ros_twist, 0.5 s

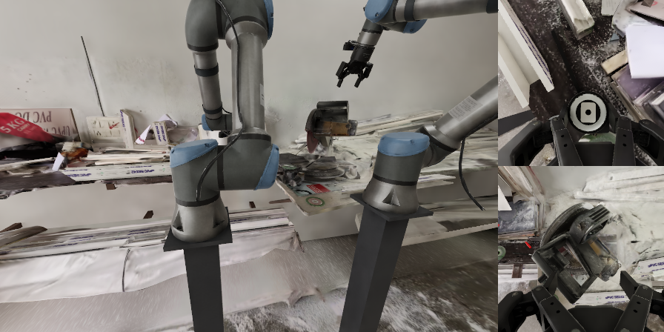R 368 -373 418, 46 -1 -89, -1 -100 0, 87. L 527 190 28, 18 29 -94, 85 -53 0, 57. Camera -453 258 312, 94 -18 -29, -19 -98 -1

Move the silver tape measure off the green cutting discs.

right_twist: {linear: {x: 0.000, y: 0.000, z: 0.000}, angular: {x: 0.00, y: 0.00, z: 0.00}}
right_gripper: {position: 0.087}
left_twist: {linear: {x: 0.001, y: -0.001, z: 0.001}, angular: {x: 0.00, y: -0.01, z: 0.00}}
left_gripper: {position: 0.072}
